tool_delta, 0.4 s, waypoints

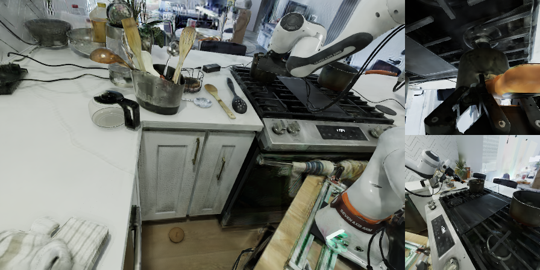R 384 302 978, 22 67 71, -96 1 28, 28. Camera 451, 10 63 77, 99 -16 0

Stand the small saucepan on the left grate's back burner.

R501501499500500500472
